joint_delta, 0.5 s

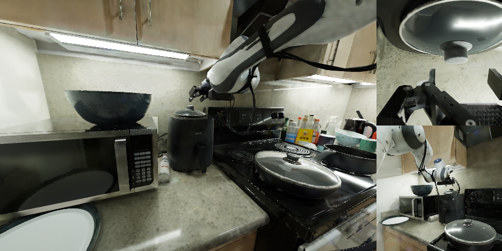R joints 8 25 -1 -93 0 174 1, 852 106 333, 83 10 -55, -12 99 0, 70. Camera 262 427 331, 88 -42 -21, -42 -91 3

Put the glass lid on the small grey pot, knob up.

R498580502593501486499501
